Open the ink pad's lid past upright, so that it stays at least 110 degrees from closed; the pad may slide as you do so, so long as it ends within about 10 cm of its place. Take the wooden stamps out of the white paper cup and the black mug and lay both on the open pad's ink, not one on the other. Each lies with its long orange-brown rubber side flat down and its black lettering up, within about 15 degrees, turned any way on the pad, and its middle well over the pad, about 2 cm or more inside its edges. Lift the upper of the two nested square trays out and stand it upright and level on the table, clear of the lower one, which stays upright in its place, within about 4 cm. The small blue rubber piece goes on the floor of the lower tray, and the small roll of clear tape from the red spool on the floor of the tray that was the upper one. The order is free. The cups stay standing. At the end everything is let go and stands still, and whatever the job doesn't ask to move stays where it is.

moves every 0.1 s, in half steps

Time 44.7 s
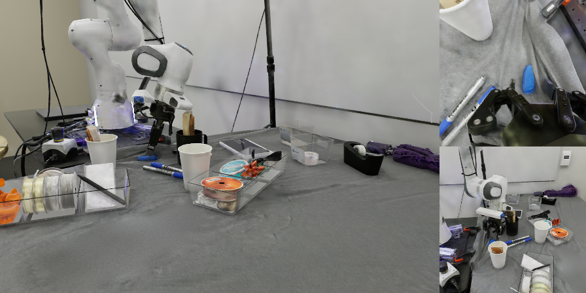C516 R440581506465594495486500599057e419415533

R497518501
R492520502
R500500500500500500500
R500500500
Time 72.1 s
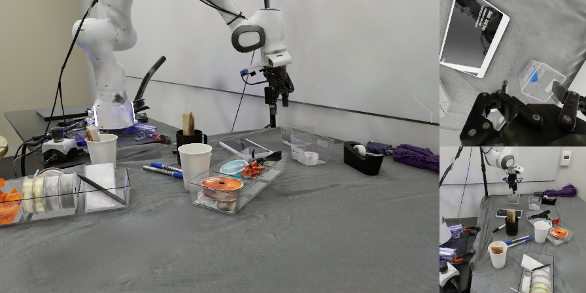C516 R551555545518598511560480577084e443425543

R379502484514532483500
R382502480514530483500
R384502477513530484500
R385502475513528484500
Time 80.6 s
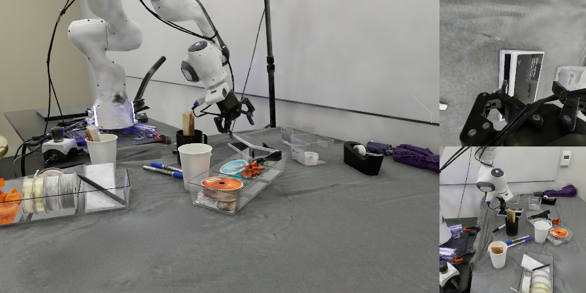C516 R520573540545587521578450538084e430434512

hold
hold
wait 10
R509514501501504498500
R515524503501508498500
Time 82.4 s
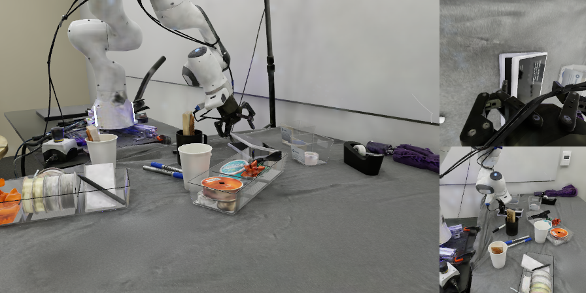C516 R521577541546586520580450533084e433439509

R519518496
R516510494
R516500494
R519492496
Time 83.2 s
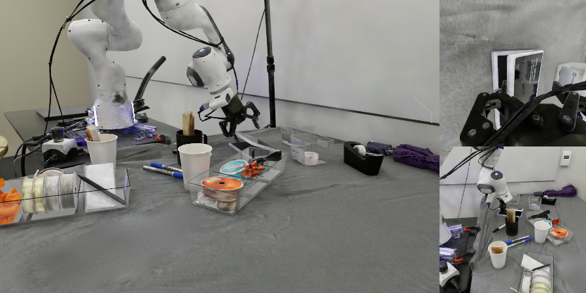C516 R526576541548586519580449532084e436439511

R535436513
R539430518
R544430521
R548430522
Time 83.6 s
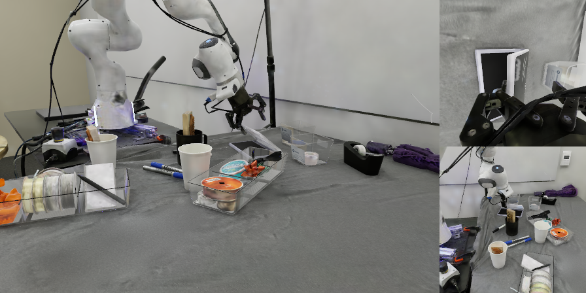C516 R532568544548586519580449532084e437433519

R554436523
R557442523
R566452524
R572458528
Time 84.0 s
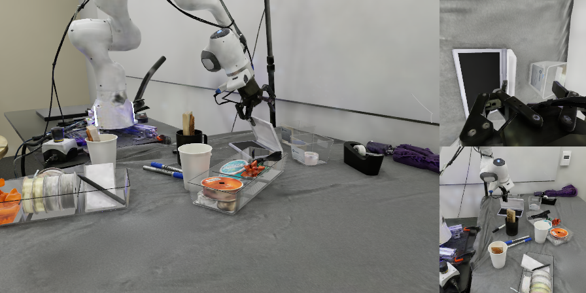C516 R541561548547586519580449533084e439427530

R580470531
R584480533
R584498533
R585512531
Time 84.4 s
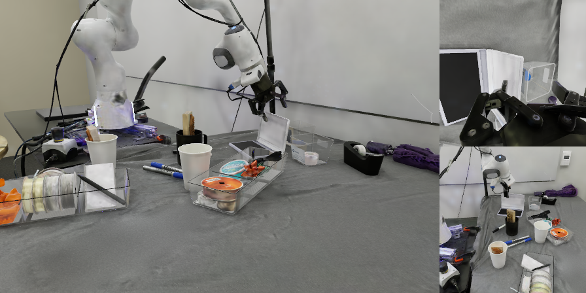C516 R553559553548586518580449533084e445427541

R569508523
R554504516
R517474499
R488444485500496507500
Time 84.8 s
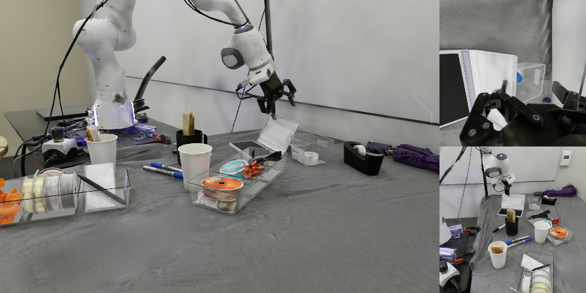C516 R560557556548586518580449532084e448428546

R461432468496492514500
R441424455491488518500
R422434447485484523500
R408448443482482529500
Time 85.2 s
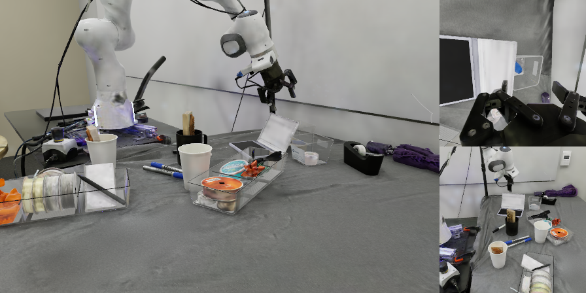C516 R557548549542589516581455539084e442422550

R402462441481480533500
R402470439480480535500
R403472437482478536500
R404474435482478536500
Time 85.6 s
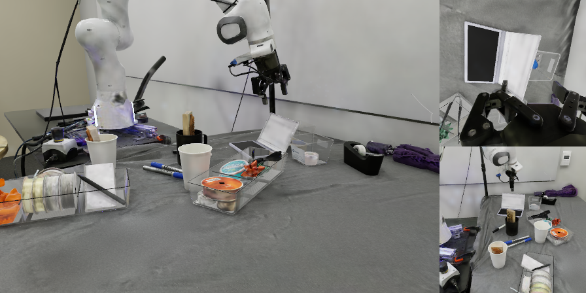C516 R546543539527596510581472551084e434417553

R410474440483480534500
R421476446485482531500
R434478455487484527500
R453484470491488521500
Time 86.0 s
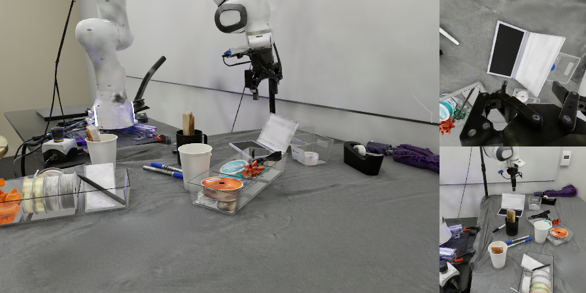C516 R537540531514599505579486560084e430414553

R461488475492490519500
R465490477494490517500
R466490475494490517500
R468490477495492516500
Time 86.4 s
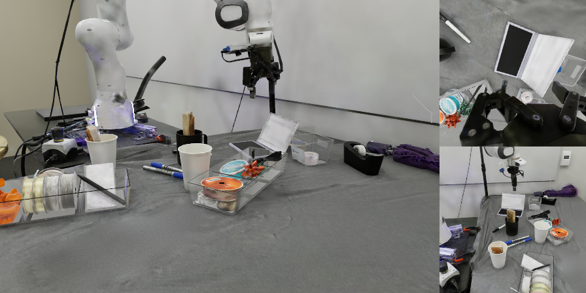C516 R534539529508600503578492562084e429414553

R468488477496492514500
R469488478494492513500
R469488478494490513500
R469488478496490514500
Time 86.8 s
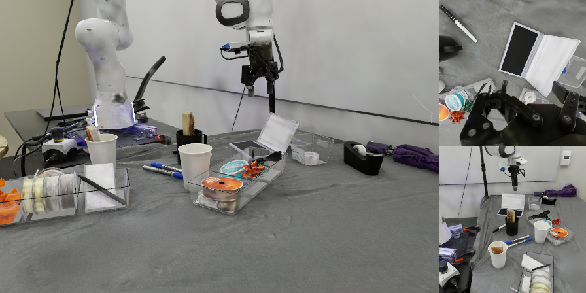C516 R532538527505600501577495564084e429414553

R473490483497492512500
R478492486496492509500
R479494489497494508500
R480494490497494508500
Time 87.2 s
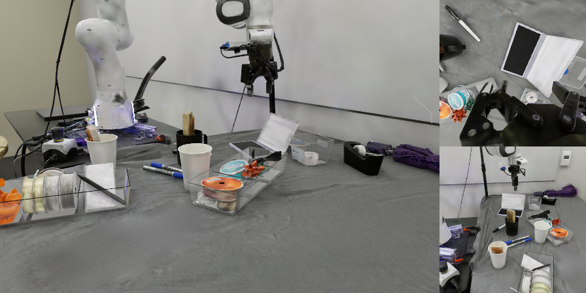C516 R531538526503600501576497565084e429414553

R480494490497494508500
R480494490497494508500
R485494493498496506500
R491494496
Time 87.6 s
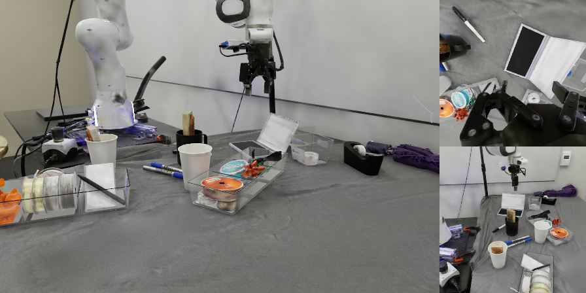C516 R529537525500600500575500566084e428413553

R496498500
hold
hold
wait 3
R477500488500492500500
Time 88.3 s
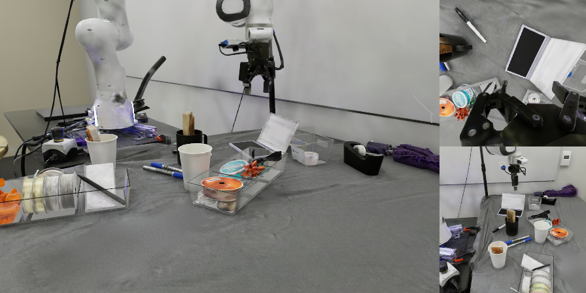C516 R529537525500600500574500567084e428413553

R453500474500484500500
R429500463500478500500
R412496460501474498500
R406494461499474497500
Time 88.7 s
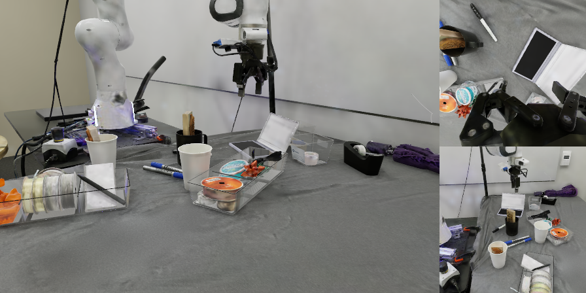C516 R521537519498600500566502575084e424412552

R407492463500474496500
R410492466500474493500
R412494467500472493500
R413496465500472493500
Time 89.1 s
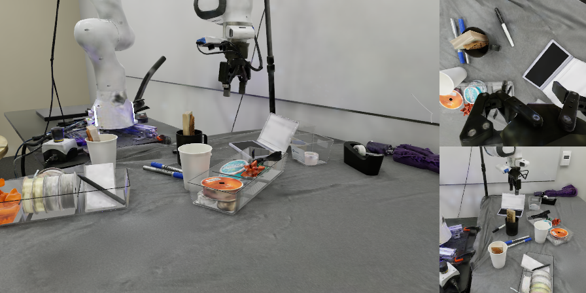C516 R508537513496600500555502583084e416409553

R415496466500472493500
R416496464500474493500
R416496464499474490500
R419496464499474490500
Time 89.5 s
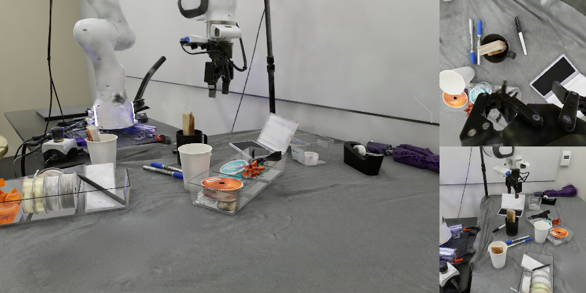C516 R495536506496600501543501590084e409407554

R419496464498474492500
R419494464498474492500
R420494465498474492500
R441496474495480492500
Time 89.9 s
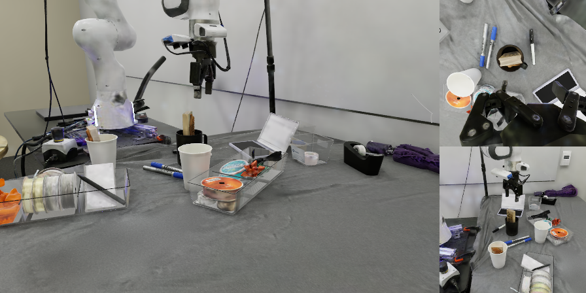C516 R484536501497600502531499595084e402406555

R447496475495482492500
R455498478495484492500
R456500479495484492500
R464500479495488492500
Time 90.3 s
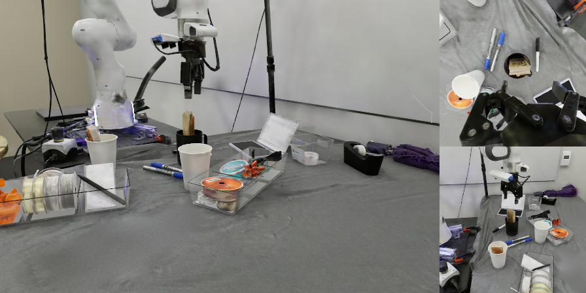C516 R477536498497600502522498597084e398406556

R473506483495490492500
R480512487494494494500
R486516489494494494500
R488518490494496494500
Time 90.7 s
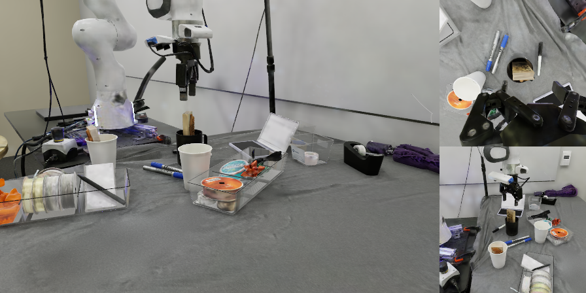C516 R473537497497600502519498598084e397406557

R489518488494496494500
R488518485494496494500
R488520485494498494500
R493516486496498495500
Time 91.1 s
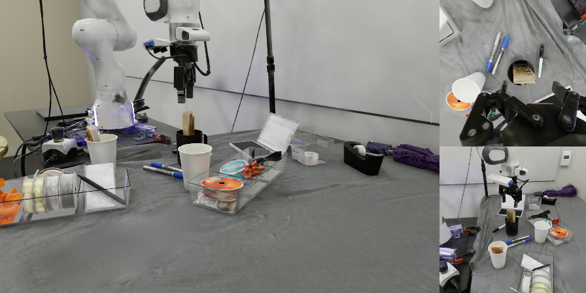C516 R472539497498600502517498599084e397406556

R496512488496500495500
R500510488496500495500
R503508488496500495500
R503508488496500495500
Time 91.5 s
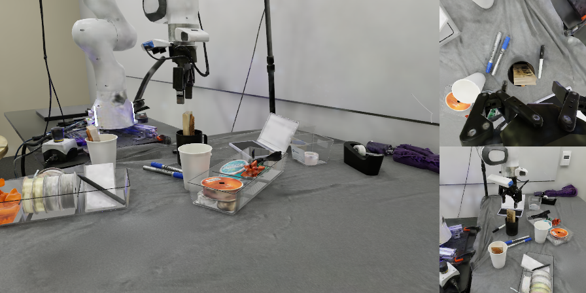C516 R471539496498600502516498599084e397406556

R503508488496500495500
R501508491
R500506496
hold
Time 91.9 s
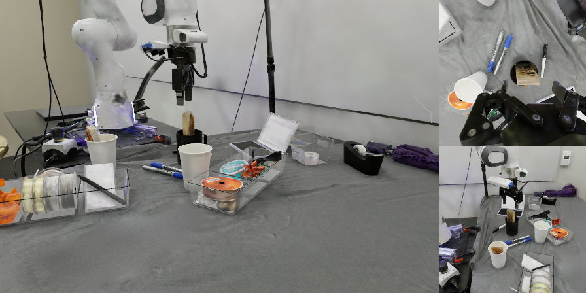C516 R471540495500600501516499599084e397406556

hold
hold
hold
hold
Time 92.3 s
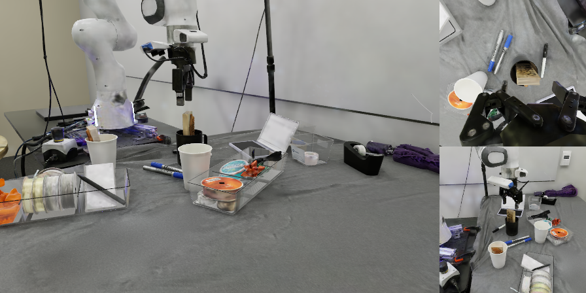C516 R471540495500600500516500599084e397406556

hold
hold
hold
hold
R504524500500498500500
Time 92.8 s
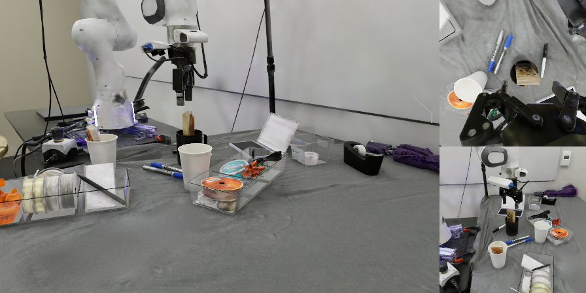C516 R472540495500600500516500599084e398406556

R508548498500494500500
R507558500500494500500
R507560500
R504556500
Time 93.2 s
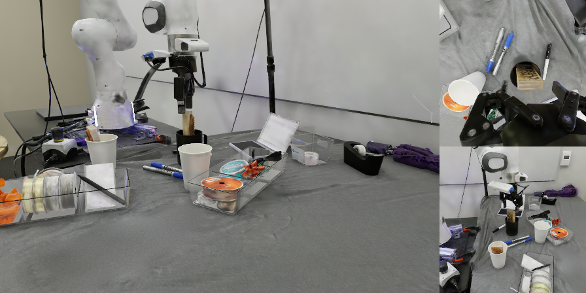C516 R472547495500600500514500599084e402406553

R504548500
R504538500503498499460
R505528503503498499460
R506516502500498500460
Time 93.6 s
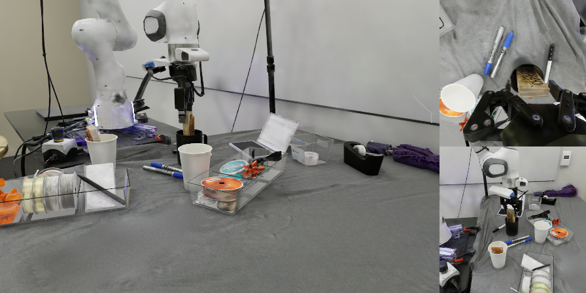C516 R472552495500600500513500599067e407407550

R506508502500500500460
R506504502500500500467
R506502502500500500476
R504502500500500500478
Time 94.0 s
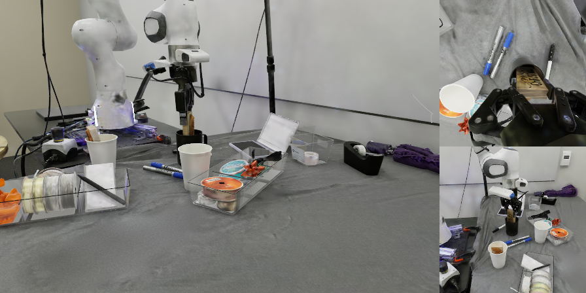C516 R472553495500600500513500599052e408407550

R504502500500500500478
R504502500500500500478
R504502500
R502488504
R498472506
R495458508
R489444510
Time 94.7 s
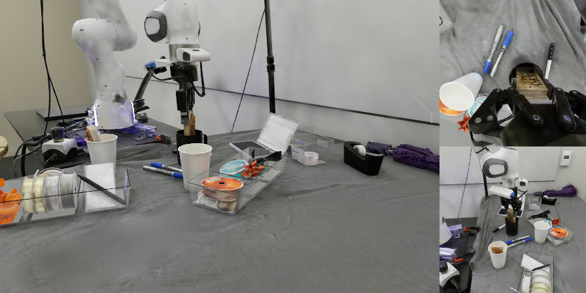C516 R473552495500600500512500599052e406407551

R486418510
R483398511
R483372508
R482354505
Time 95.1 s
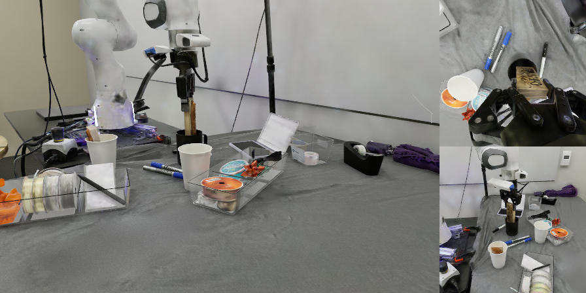C516 R473541496501600501512499599052e398406556

R482384502
R478422500
R476460501
R475482498498502506490
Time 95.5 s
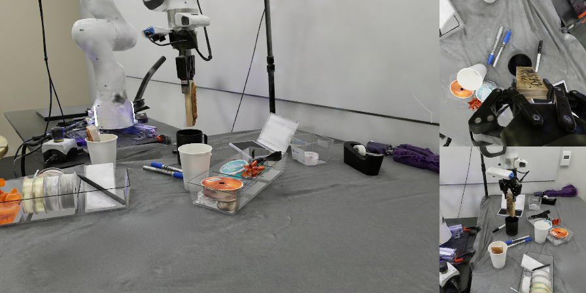C516 R474530497503600501512499599052e390406561

R477490499498502506490
R477490499498502506490
R482490498
R488490500
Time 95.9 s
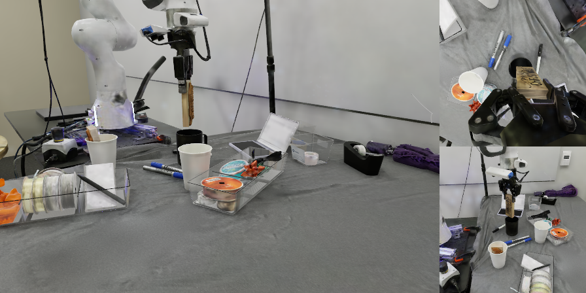C516 R471529496500600501512499599052e390406561

R493490500
R496494502
hold
hold
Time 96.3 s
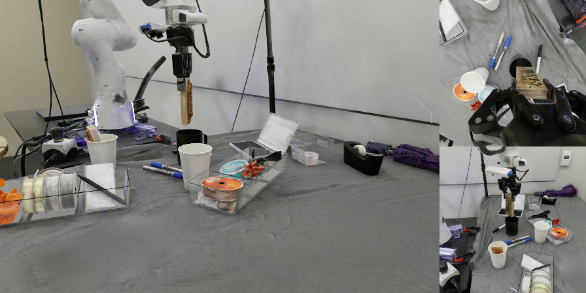C516 R471528496500600500513500599052e388406562

R499504502
R500504500
hold
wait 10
R519500515504516498490
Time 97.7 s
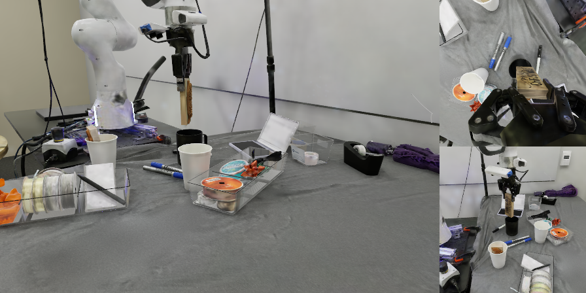C516 R470528497500600500513500599052e388406562

R536498533507532497490
R552498548510544495490
R562496559515548495490
R568496561518552495490
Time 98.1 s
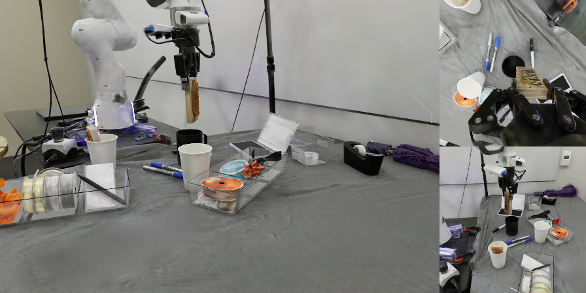C516 R475528503502600504533496594052e389406563

R569496559518552495490
R571498560518554498490
R571498560520554499490
R571500560520554499490
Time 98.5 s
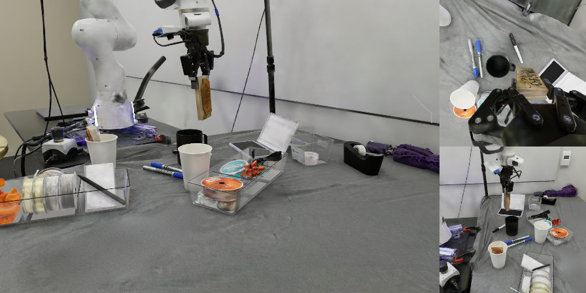C516 R484527511506599510556488582052e391405563

R571500560522552500490
R571500560521552501490
R572500561522552502490
R572500561522552502490
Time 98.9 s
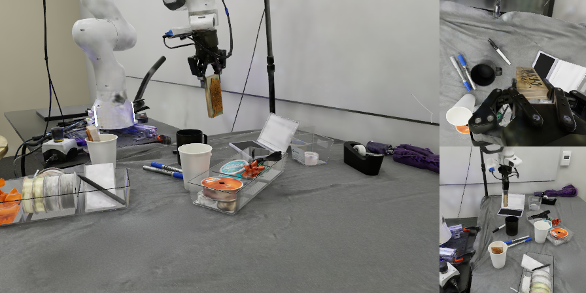C516 R492527519510598516576482563052e395405562

R574502562522552502490
R572504561524552504490
R572504561523552505490
R572508558524552506490
